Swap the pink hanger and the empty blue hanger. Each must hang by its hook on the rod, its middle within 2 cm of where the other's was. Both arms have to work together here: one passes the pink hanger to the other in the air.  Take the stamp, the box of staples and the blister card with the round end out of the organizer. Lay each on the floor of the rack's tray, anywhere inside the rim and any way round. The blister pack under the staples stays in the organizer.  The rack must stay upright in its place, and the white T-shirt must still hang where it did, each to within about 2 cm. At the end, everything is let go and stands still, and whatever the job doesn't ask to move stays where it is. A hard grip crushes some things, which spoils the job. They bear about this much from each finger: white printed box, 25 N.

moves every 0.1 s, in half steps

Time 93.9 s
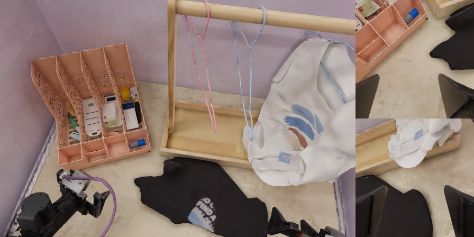C561 R579680271528521594590527467089 L437684296545543578586503449089

R483484505500494498460 L514490508499498492460
R465470510499490494460 L529480513495496485460
R444450516499484492460 L545468522493494475463
R439426521500484488485 L557450532496494468489
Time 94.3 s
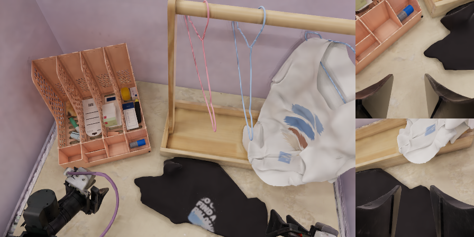C561 R572678273520523595593525475042 L441686296547546575586495450044

R451418521502490487490 L554434539500490465493
R455420519501492486500 L555426543501488463500
R456426516499492484500 L557424542501488461500
R454426517499490484500 L558426540501488459500
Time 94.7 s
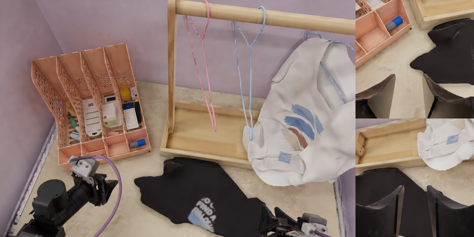C561 R561668276510523597597521485037 L449681300551544574586479454040

R453424519499490484500 L558424540501488459500
R453424519499490484500 L560424540501488459500
R451426519499490484500 L561422542501488459500
R448426518499488484500 L561422542502488457500
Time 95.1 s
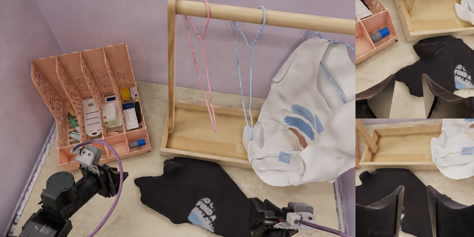C561 R551658279502524597599515494037 L458676304554540574583463459040

R448424518501488484500 L561422542502488457500
R448426518501488484500 L560422540502488457500
R448424518501486486500 L563416541500488457500
R448426518499486486500 L565414541500488455500
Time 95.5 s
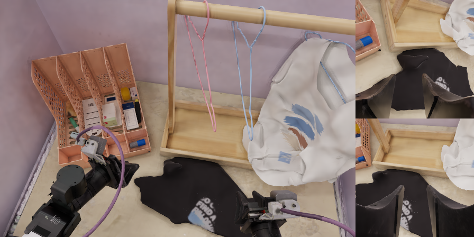C561 R540649282494525597600509504037 L466670309557535575578448465040

R450428515499486486500 L560416540500488457500
R454434513499488486500 L565416541499488453500
R457442512499488486500 L571414544499486451500
R475452507502494489500 L558420538502488457500
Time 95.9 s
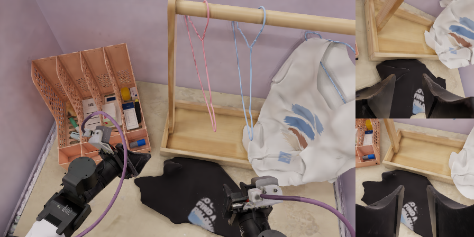C561 R531642285487528595599504513037 L476664313559529576569434472040

R492466503502498491500 L562416537502488455500
R504480499503500493500 L562410539499486453500
R508482499 L555416535503488459500
R506478499 L560414536500490455500
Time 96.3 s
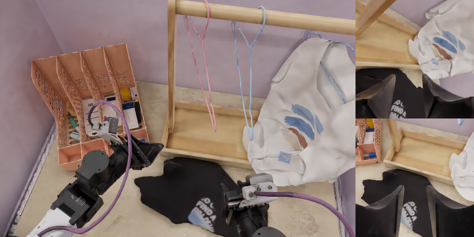C561 R530641285486529595599501514037 L485658318559523577559422478040

R506476499 L560416538499488453500
R506478501 L553420535500490457500
R504484501 L561418533500490455500
R502492500 L561414533497488452500
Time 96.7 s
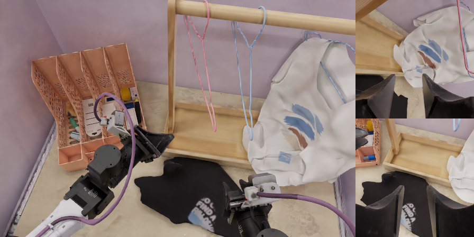C561 R531638286487527595599500514037 L493653322559517579546413484040

L553418531500488457500
L557416532500488455500
L555418533498488454500
L551420531498490458500
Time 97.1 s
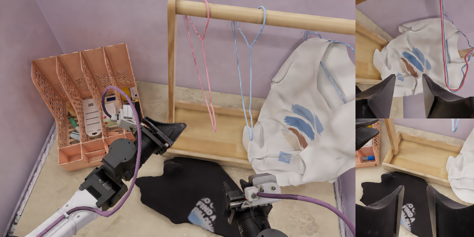C561 R531638286487527595599500513037 L502647327558511581531406490040

L548424528499490460500
L541430523499490462500
L539430521501490463500
L534436518502492467500
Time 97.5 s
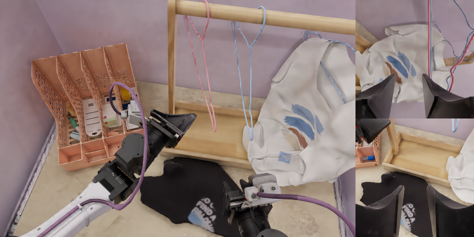C561 R531638286487527595599500513037 L509642331556506583518402495040

L525444514503494473500
L518446511504494477500
L518448509504496479500
L520450507505496481500
